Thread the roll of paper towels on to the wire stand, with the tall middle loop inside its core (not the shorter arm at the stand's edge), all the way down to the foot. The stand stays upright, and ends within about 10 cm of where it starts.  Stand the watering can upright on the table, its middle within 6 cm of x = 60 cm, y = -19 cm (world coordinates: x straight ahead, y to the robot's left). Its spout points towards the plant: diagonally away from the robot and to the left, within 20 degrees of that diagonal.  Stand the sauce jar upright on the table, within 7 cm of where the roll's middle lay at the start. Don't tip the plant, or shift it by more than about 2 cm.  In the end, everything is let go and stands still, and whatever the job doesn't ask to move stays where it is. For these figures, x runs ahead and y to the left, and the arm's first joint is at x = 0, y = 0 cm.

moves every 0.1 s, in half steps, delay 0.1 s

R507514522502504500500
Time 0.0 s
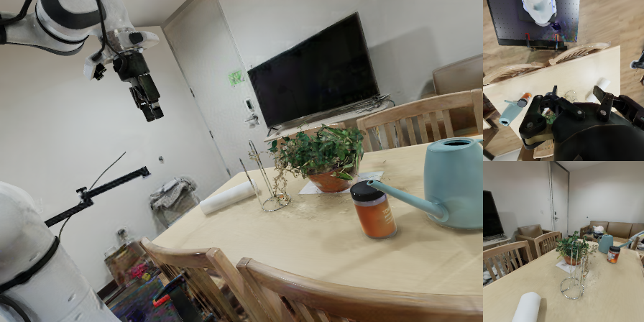C513 R440494418493600504444493583084e365427325

R515528543502508500500
R527550582504514502500
R534570614506520504500
R541586640506524504500
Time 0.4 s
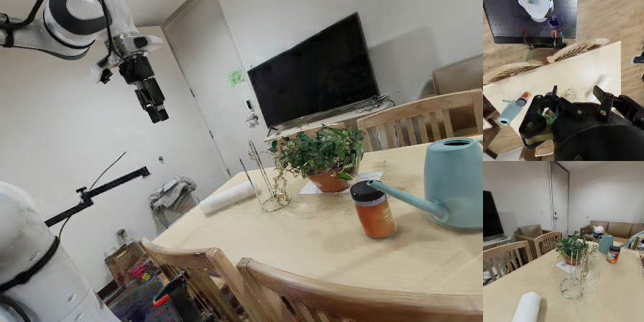C513 R442499425495600507448492585084e369425329

R548594653506526506500
R553592661508526505500
R557590665509528507500
R559588666509528507500
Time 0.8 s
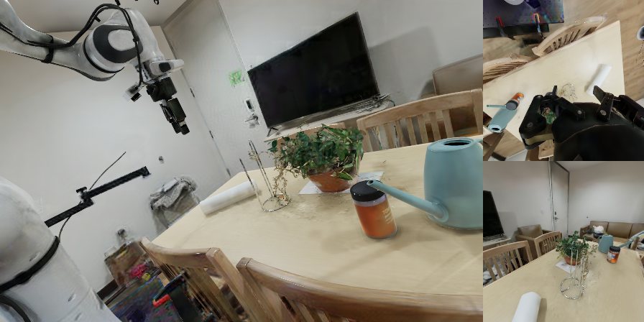C513 R448513445496599511459488590084e382423342

R559588668509528507500
R561588668508528505500
R563590668508528505500
R563594668508526503500
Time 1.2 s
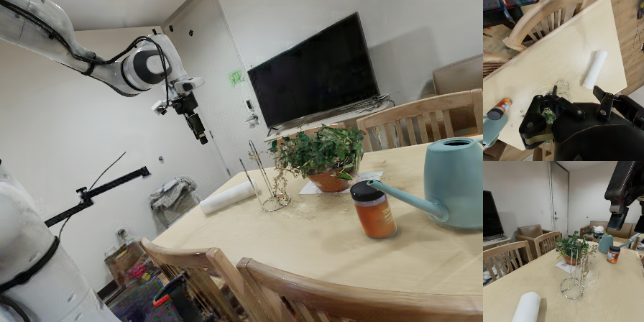C513 R455527467496599517472483595084e398425359

R561598668508524503500
R555604667506522504500
R551610665506522504500
R549620659506520502500
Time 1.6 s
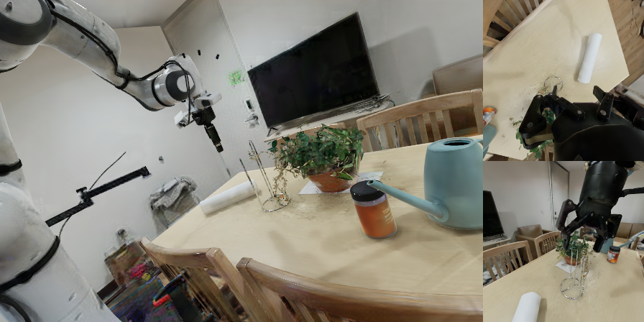C513 R462541488496598521483479596084e413435375

R550626653504518500500
R548634647504514500500
R546640643504512500500
R541640634504508498500
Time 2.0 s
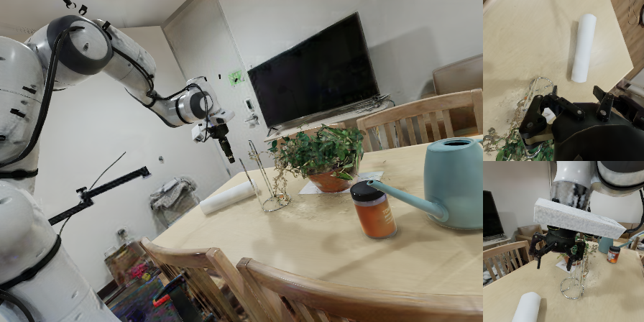C513 R466560506496597523491477597084e423451391

R538640626502508496500
R535622608502506496500
R530602594502504496500
R527562568
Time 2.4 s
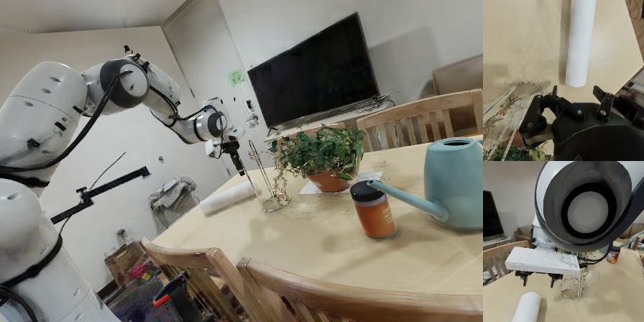C513 R468580520496597524493476597084e427468403

R525530544
R520506529
R517494517
R513492511
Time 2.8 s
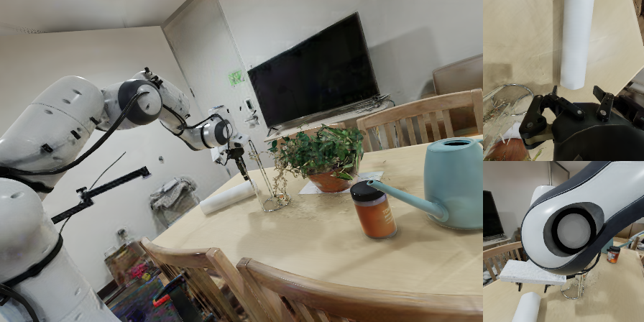C513 R470584524496597525493474596084e428477407

R509496507
R506500506
R502504504
R502506502
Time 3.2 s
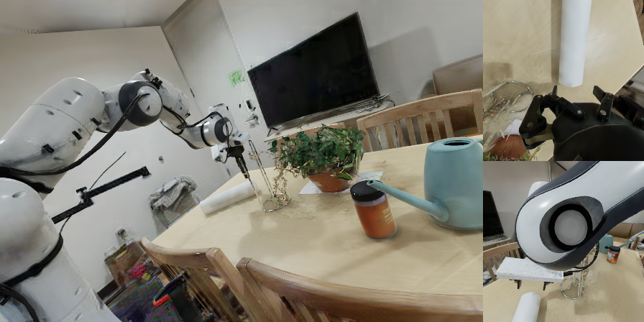C513 R471583525498597524493476597084e428478407

R502504500
hold
hold
hold
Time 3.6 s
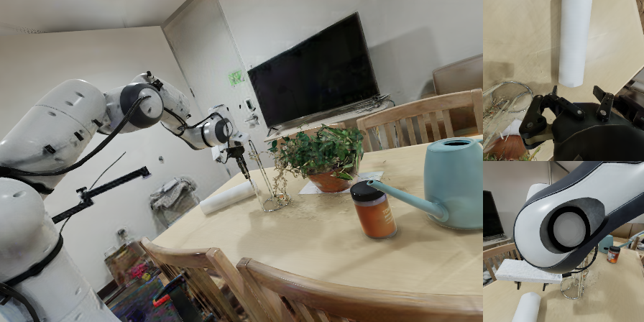C513 R472584525498597524493476597084e428479408

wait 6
R498520500
R496540504
R497558508
R497570516
R502572524
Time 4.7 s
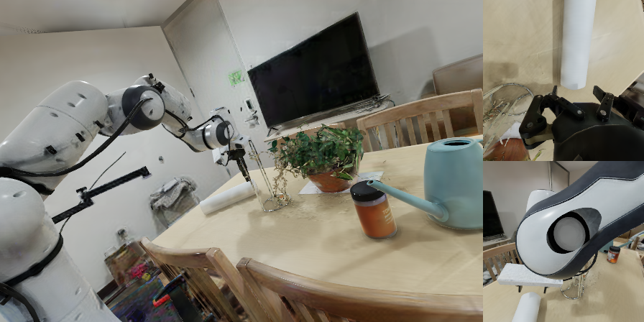C513 R470590524497597522494478597084e428482409

R504572530
R508568532506502496500
R508564534506502496500
R510554533506502496500
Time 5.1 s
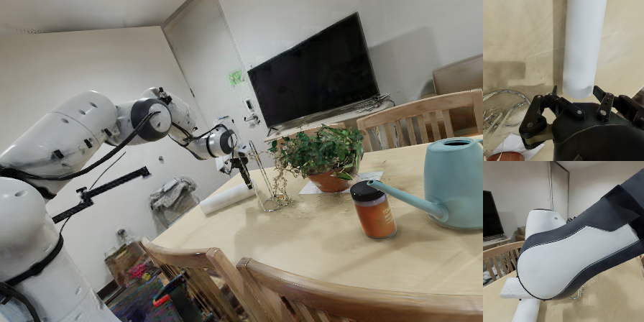C513 R470599526496598521494478597084e428489411

R510544533506502496500
R500500500500500500500
R500500500
R498498494
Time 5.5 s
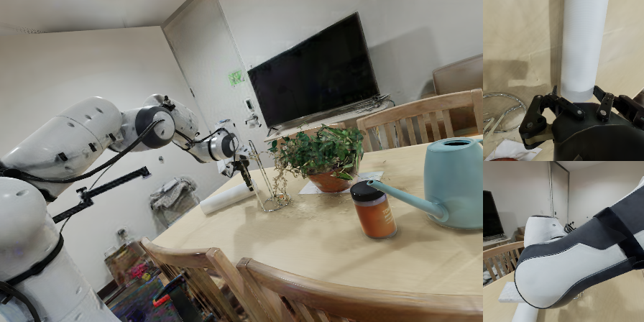C513 R470601528497597523494477597084e427493411

R498498494
R502496498
R504494502500500498500
R506496506
R507500508502500496500
R507512510
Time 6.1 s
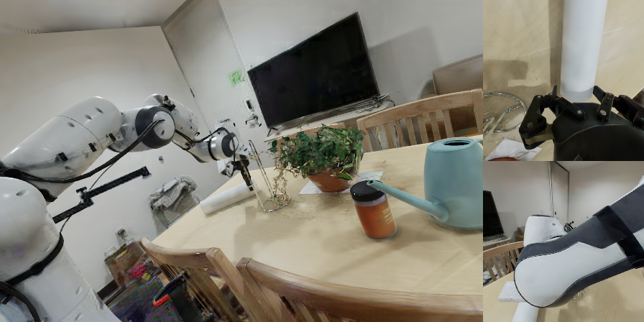C513 R470600528497597523494477597084e427493412

R505522510
R503530512
R503534514
R505534514
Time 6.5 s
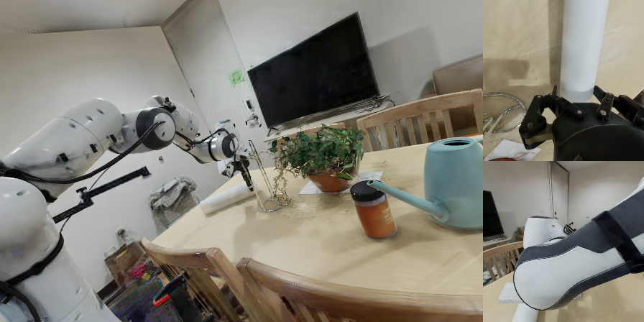C513 R470602529497597523494477597084e427495412

R505534510
R507532508
R507524510
R507514512
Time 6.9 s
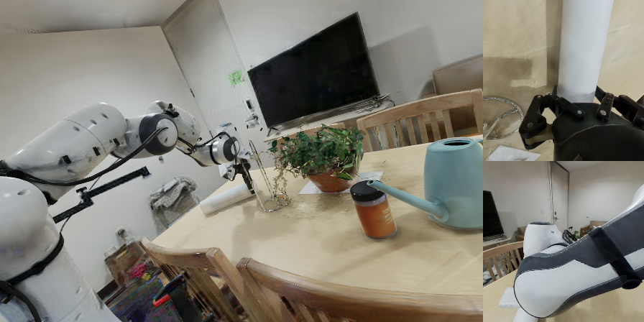C513 R470606529497597523494477597084e427498412

R505508510
R505506508
R504506506
R504506506
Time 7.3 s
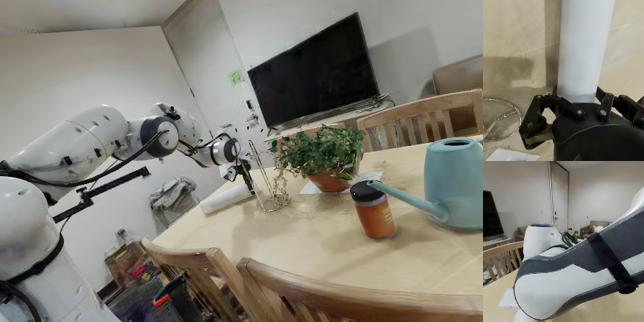C513 R470606529497597523494477597084e427499413

R504506506
R502504504
R502502502
R500500502
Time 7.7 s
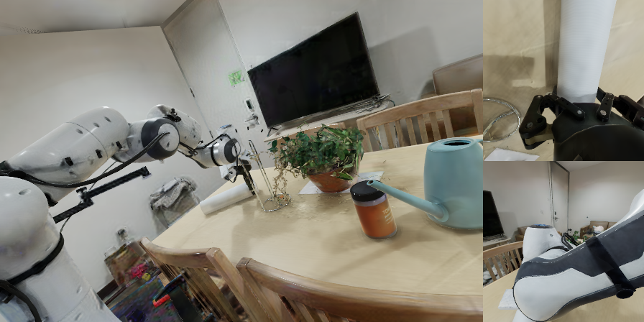C513 R471607530498597523493477597084e426501413

hold
hold
hold
hold
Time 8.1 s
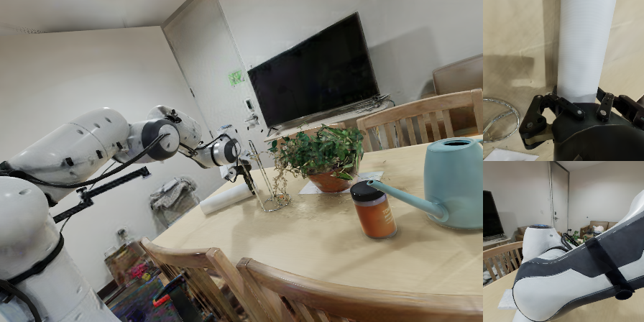C513 R471607530498597523494477597084e426501413

hold
R500500498500500502460
R500500498500500502460
R500500498500500502460
R500500498500500502460
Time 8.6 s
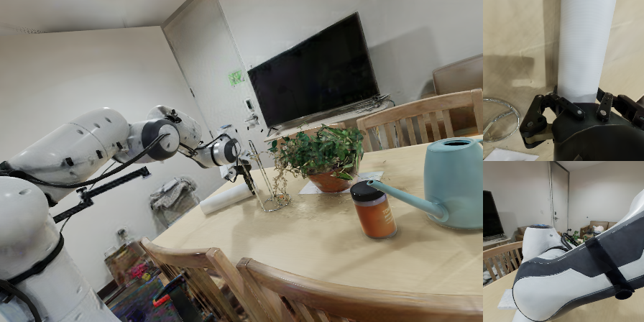C513 R471607530498597523494477597082e426501413

R500500498500500502460
hold
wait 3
R500474494
R499448488500500500490
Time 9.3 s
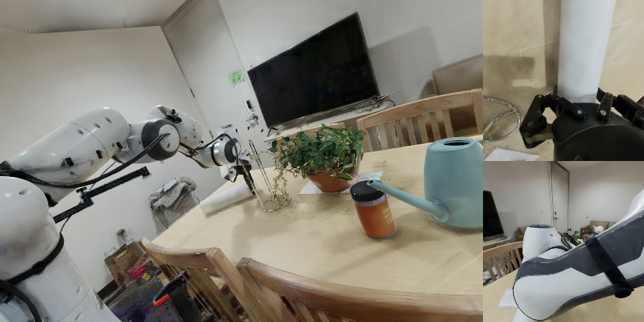C513 R471607530498597523494477597082e426500413

R502402476497504492490
R504360464495506482490
R509326447490510471490
R512310433487514459490
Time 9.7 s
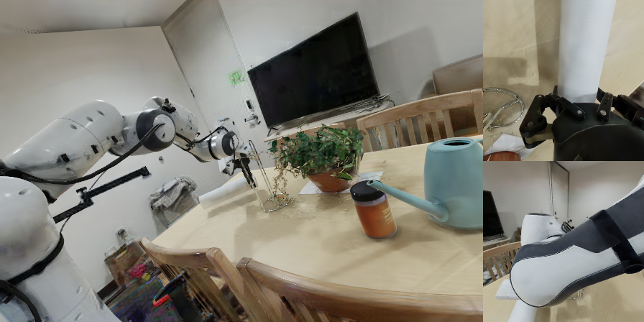C513 R474593530504597522495478597082e424489412

R511306423485516453490
R510310415483518451490
R510316411483518453490
R514320409483518455490
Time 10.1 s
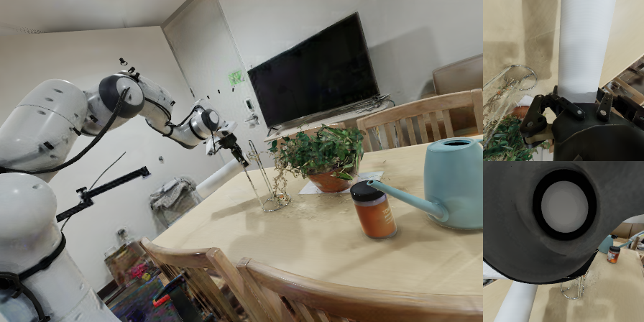C513 R477564524530594514497486599082e414468409

R516322411485518455490
R516322413485518455490
R515324417487518455490
R515324421487516455490
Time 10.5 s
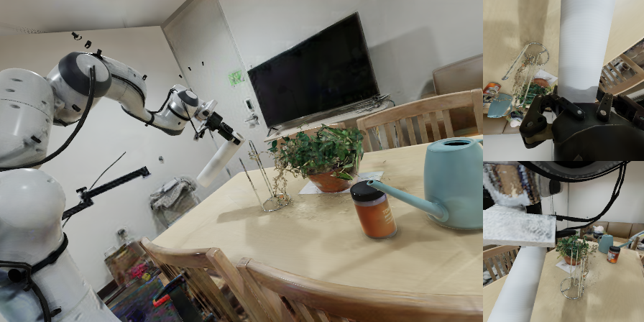C513 R482537515553585503504494600082e404455404

R515326425487516455490
R515328427487516455490
R517330431487514455490
R518330435487514455490
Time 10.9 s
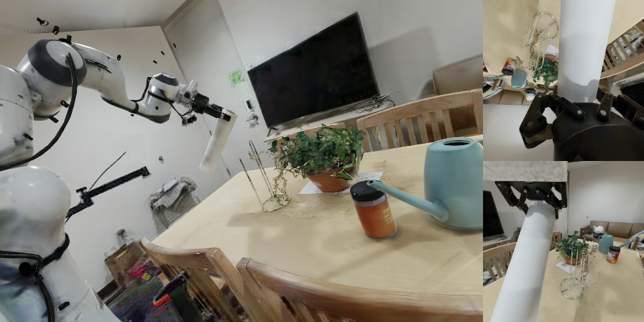C513 R485510506572569492512499599082e397447399

R524330434485514451490
R526332432484516447490
R533346422482518441490
R536362413482520437490
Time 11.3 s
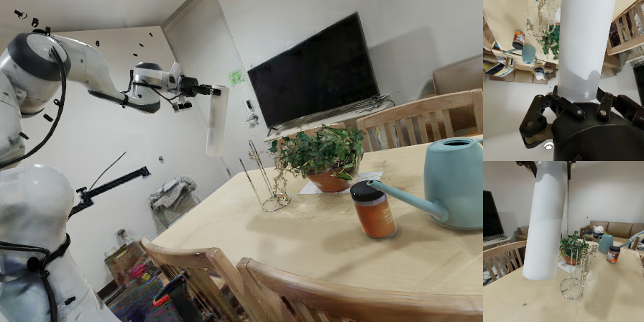C513 R489484496586546480522502598082e392444396

R540394407482518435490
R542422403480518437490
R536456411480514447490
R531476422483510459490
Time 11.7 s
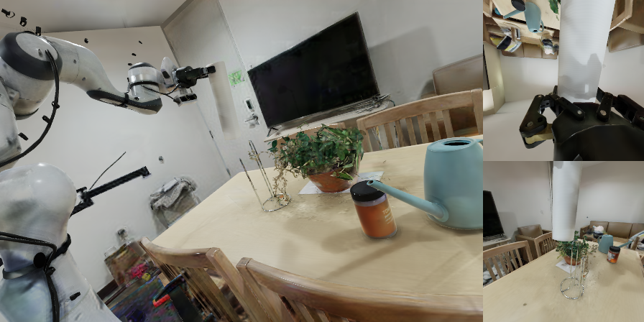C513 R496467484593513466534501594082e389443396

R517494449488504475490
R506502470491500489490
R499506484494498496490
R497506490496496500490
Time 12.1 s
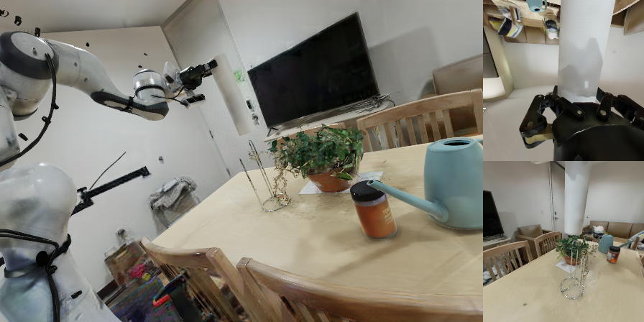C513 R498466478593501462538500593082e388443395

R497506492496496500490
R499506490496496500490
R501506492
R502506494
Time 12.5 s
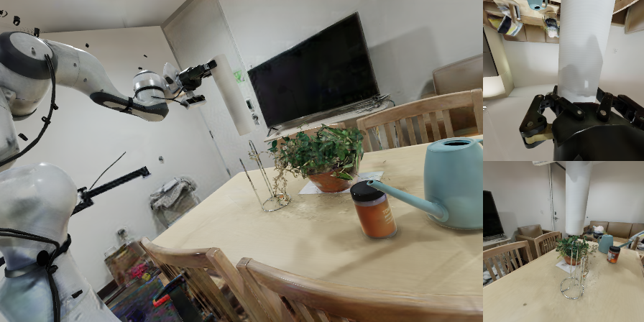C513 R498466478593500462538501593082e388442395

R502504496
hold
R502500504
R502500506
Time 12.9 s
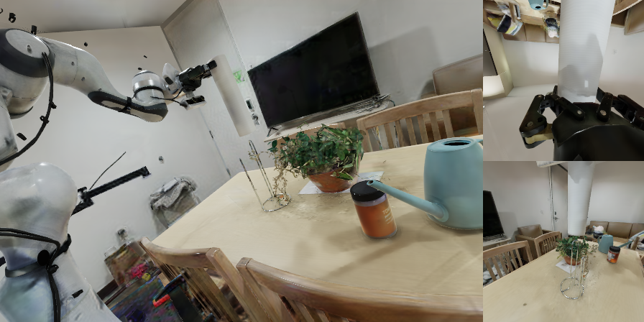C513 R497466477593501463537502593082e388441394

R502500504
R502500504
hold
hold
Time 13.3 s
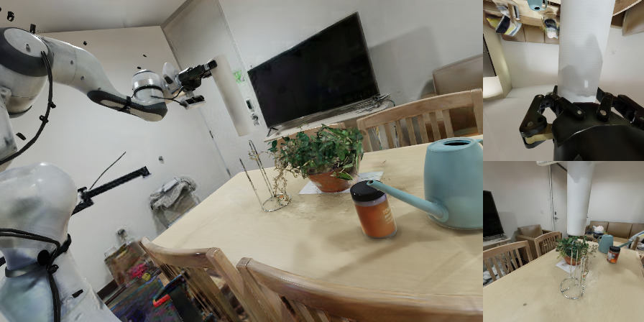C513 R498467477593501464536501593082e388441393

R500518504502500500490
R500536504504500500490
R500548504
R500554504
R498554506
R499554508
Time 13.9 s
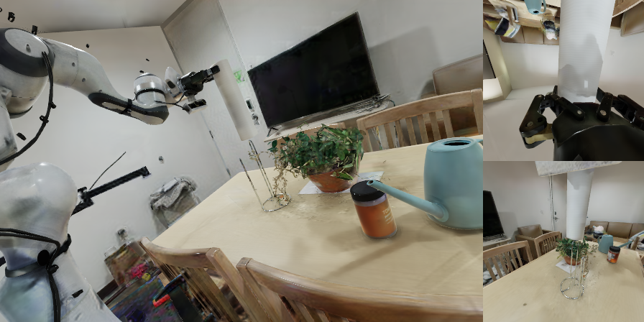C513 R498472477594501465535500594082e387441394

R499560508
R498566506
R500584506
R502602504
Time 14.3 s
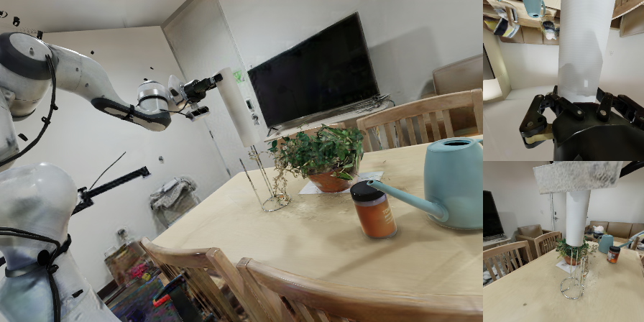C513 R497480477594500466534500594082e387443396

R504616504
R504624504
R504626504
R504626504
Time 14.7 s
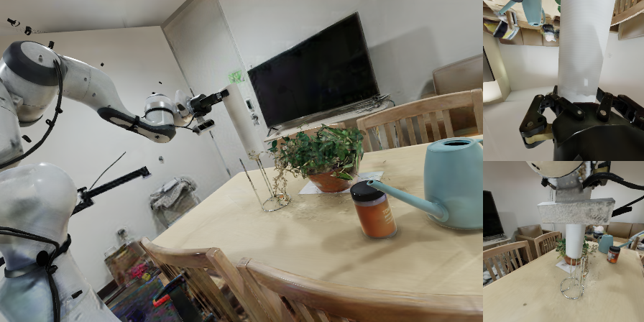C513 R497496478594500466534501594082e387448400

R504624504
R504624504502506502490
R506624504502506502490
R506624504502506502490
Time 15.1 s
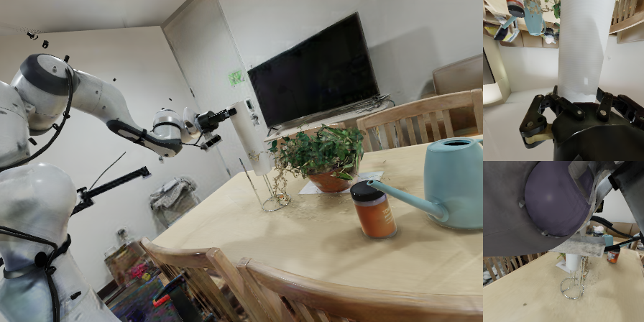C513 R497512478594500466533501594082e387454406

R506622506502506502490
R506620506502506502490
R509606507502508502490
R509594507502508502490
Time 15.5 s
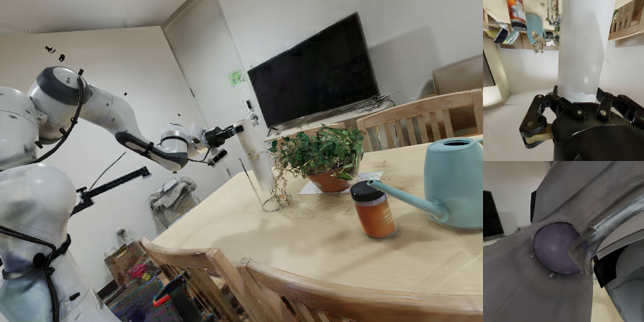C513 R497528478594500467533501594082e387461411

R509576507502508502490
R509564507502508502490
R506552506502508502490
R506544506502508502490
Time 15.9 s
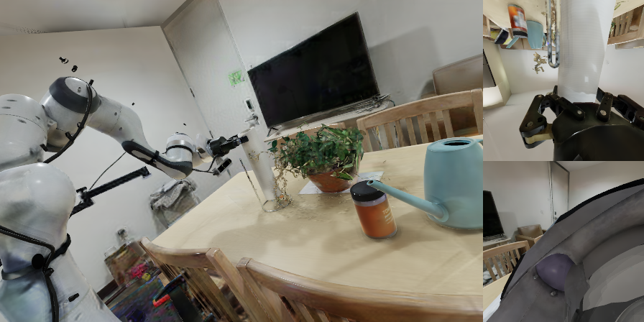C513 R497536478594500467533502594082e388466414

R506538504502508502490
R506534504504508502490
R506530502504508504490
R504526500504508504490
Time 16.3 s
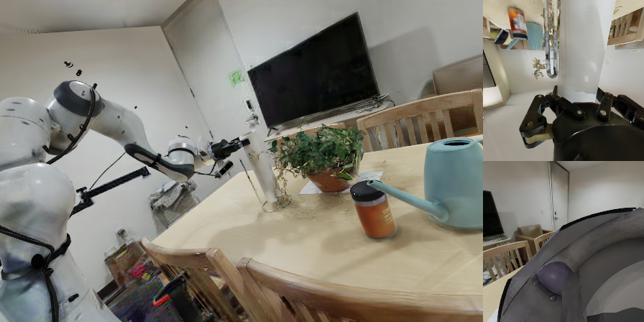C513 R497538479594499467533501594082e388468415

R504524500502508504490
R504522500502506504490
R504522500502506504490
R504518500502506502490
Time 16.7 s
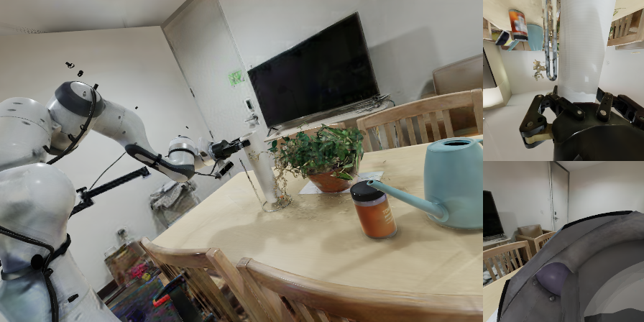C513 R497540478594501466534501594082e389469415

R504512502
R502504502
hold
R496502500
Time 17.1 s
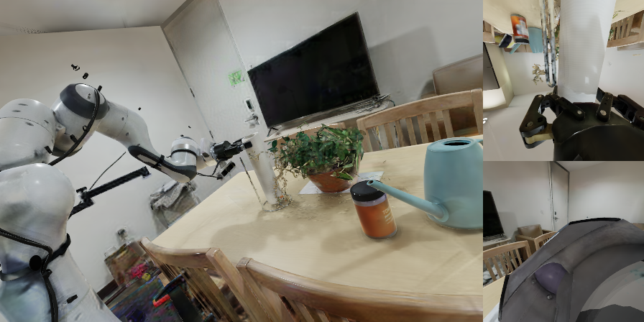C513 R498541479593501464536500593082e390471416

R496502500
hold
hold
hold
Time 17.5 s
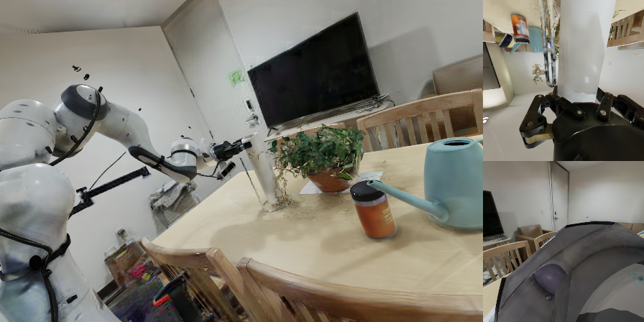C513 R498541479593501464536500593082e390471416

hold
hold
hold
R498502498498500502514
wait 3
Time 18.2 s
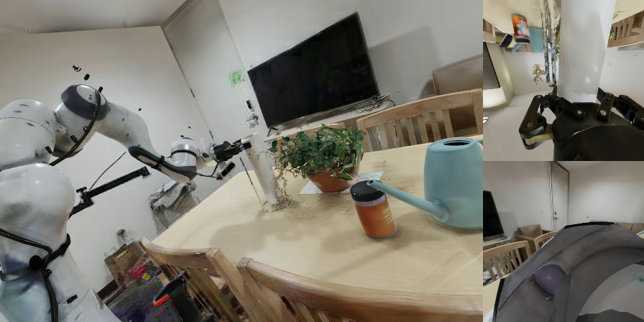C513 R497542479593502464536501593084e390471416

R504494498
R506492498
R506492498
R504492500
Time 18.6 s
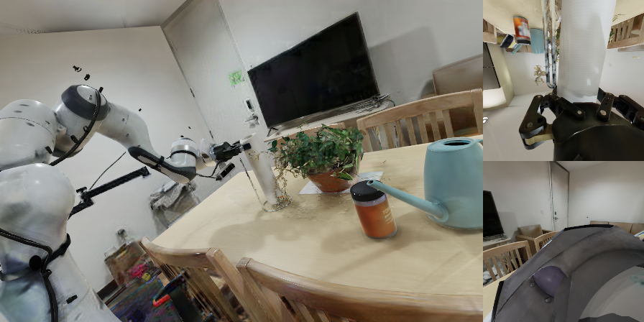C513 R497542479593502463537501593084e390471416

R502492500
R502492500
R492468505
R481444509
R468402504502498502500
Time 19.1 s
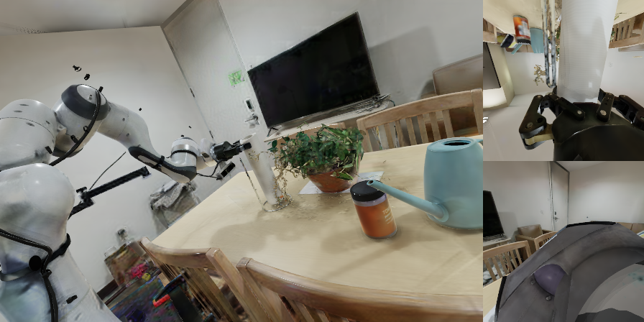C513 R498540479593502463537501593084e389469415

R459370493505500508500
R486396437512500525500
R514438379519502543500
R541486333524502557500
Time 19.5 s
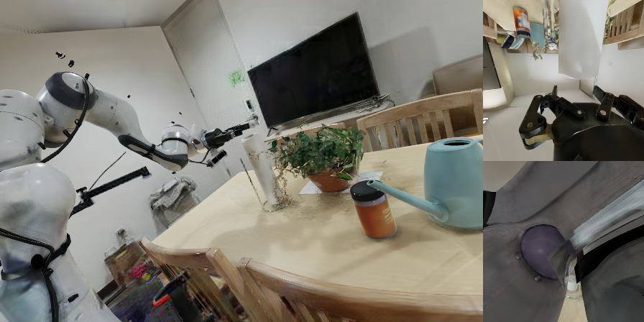C513 R496524477592509463538499593084e390457407

R554518310526502566500
R551534304529502570500
R542536309531500570500
R532536316533500570500
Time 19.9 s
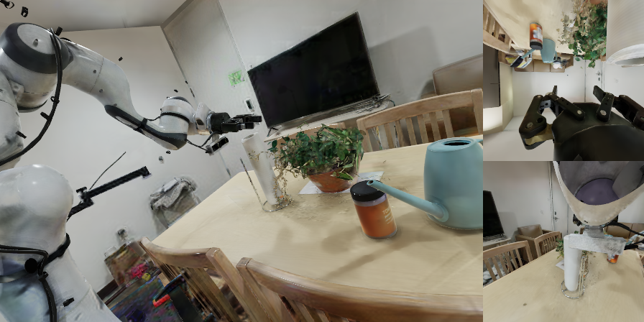C513 R510526450584540463540500592084e398439388

R526534322533500568500
R527538330534502566500
R529542338534502566500
R536558351532502562500
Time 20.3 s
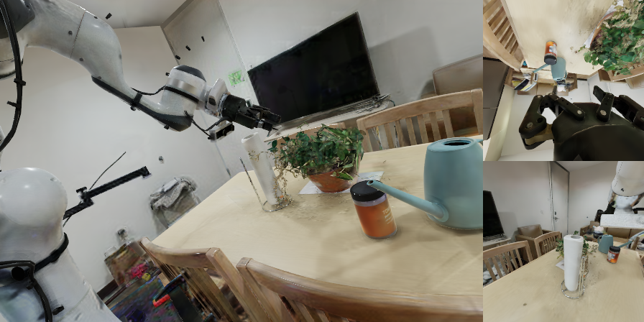C513 R519531423564570469542501591084e405429369

R545572363530502558500
R552596382527500552500
R559614398525500546500
R565632424519502539500
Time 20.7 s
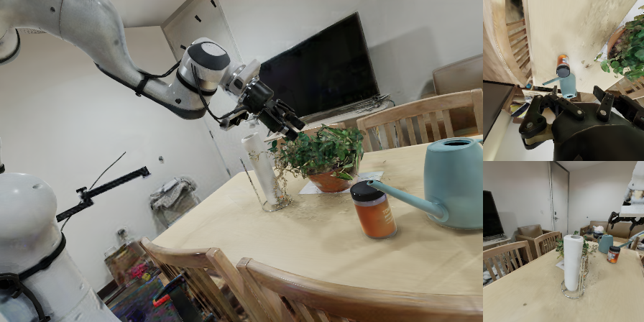C513 R528541401539590481543500590084e412429362

R570646441514502531500
R566636470510502523500
R561622486505502518500
R546584501503502510500
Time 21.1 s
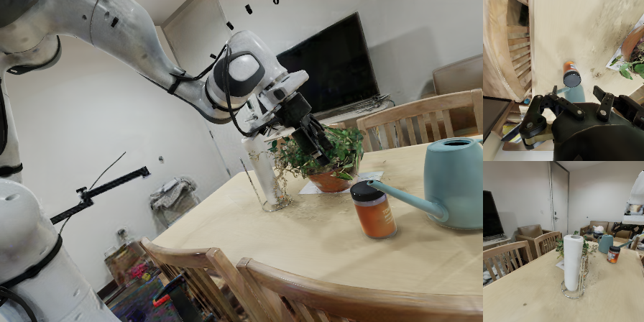C513 R535559390525596487544500590084e422435367

R531550510
R519524515
R511510515
R507506512
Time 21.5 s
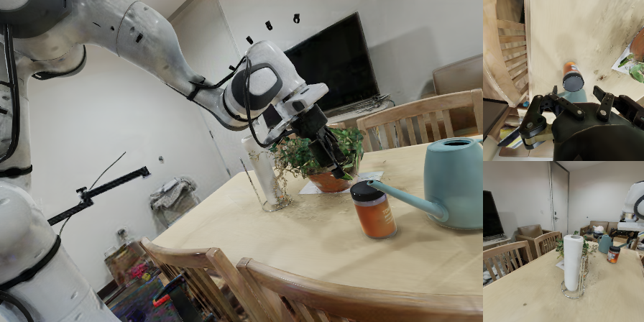C513 R538564391524596487544501590084e428439371

R505506508
R504508506
R504508502
R502506502
